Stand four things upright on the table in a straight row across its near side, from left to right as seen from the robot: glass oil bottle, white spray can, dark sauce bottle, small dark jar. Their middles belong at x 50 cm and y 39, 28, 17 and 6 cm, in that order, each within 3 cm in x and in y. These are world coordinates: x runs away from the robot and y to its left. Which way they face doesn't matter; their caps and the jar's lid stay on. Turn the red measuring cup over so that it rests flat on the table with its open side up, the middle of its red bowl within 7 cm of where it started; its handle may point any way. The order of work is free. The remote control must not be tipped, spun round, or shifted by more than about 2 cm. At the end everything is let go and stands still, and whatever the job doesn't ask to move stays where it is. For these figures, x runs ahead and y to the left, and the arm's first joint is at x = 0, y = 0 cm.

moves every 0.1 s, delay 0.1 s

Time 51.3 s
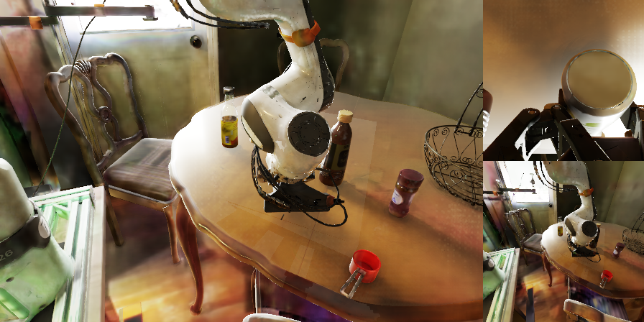C533 R525619398500576565400501500053e465474337

R493502501
R493502500
R494502500
R494502499
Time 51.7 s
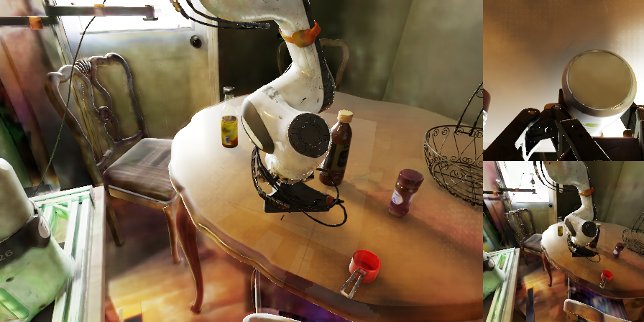C533 R525619399500576565400501499053e465474337

R494502499
R495500499499500501536
R495497499499500501536
R495497498499500501536
R497496498499500500529
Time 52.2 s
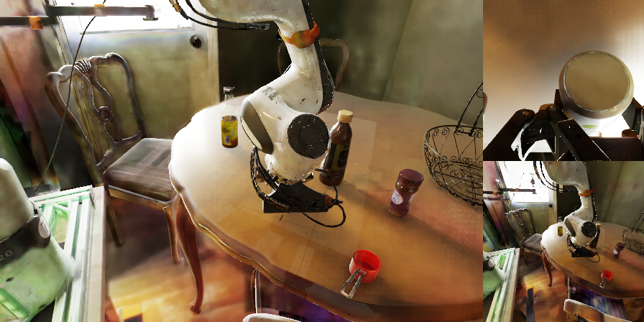C533 R524620399499576565400500499064e465474337

R501482494500500500520
R503470489500500499511
R503454484498500499500
R502442479496500499500
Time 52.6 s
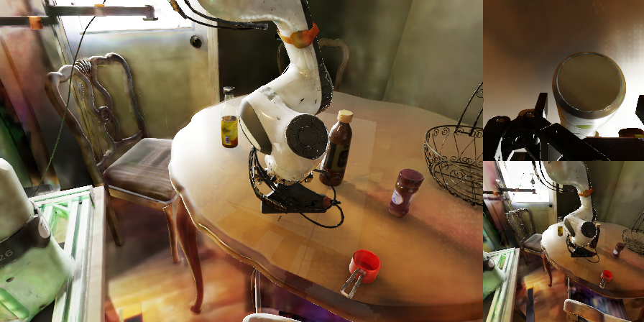C533 R523619398499576565400500498089e464472337

R500448488488500499500
R498458498480500499500
R497472510472500499500
R497481519468500497500
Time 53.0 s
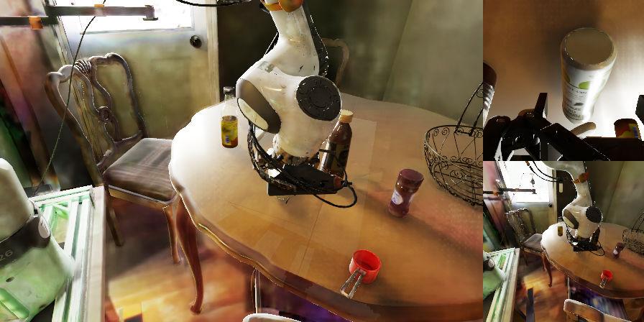C533 R524608395497582557400499495089e457466336

R500485523466500496500
R504487523466501494500
R510486522467502493500
R514485524467502493500
